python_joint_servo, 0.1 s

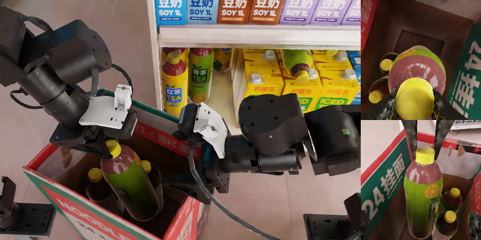R joints 94 77 77 -24 11 6, 1 6 460, 13 90 -42, 99 -15 -2, 91. L joints -80 86 110 -91 10 18, 26 123 446, -10 -42 -90, -98 18 3, 30. Camera -267 -15 925, 60 2 -80, 4 -100 0
right.servo_j([1.647, 1.350, 1.335, -0.423, 0.193, 0.108])
right.gripper.move(0.091)
left.servo_j([-1.390, 1.500, 1.925, -1.581, 0.181, 0.312])
left.gripper.move(0.030)

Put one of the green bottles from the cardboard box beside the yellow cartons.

right.servo_j([1.636, 1.408, 1.336, -0.366, 0.178, 0.095])
right.gripper.move(0.092)
left.servo_j([-1.384, 1.431, 1.968, -1.517, 0.224, 0.311])
left.gripper.move(0.019)
